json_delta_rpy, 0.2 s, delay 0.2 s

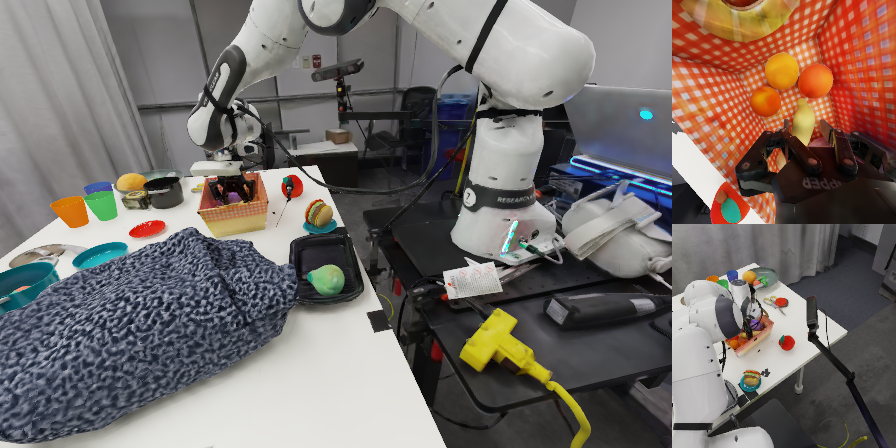R 565 -414 23, 0 -1 -100, 96 -28 0, 58. Camera 412 474 418, -16 -86 -48, -98 20 -3

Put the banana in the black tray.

{"arm": {"position": {"x": -0.3, "y": 0.0, "z": -0.4}, "grip": 0.16}}
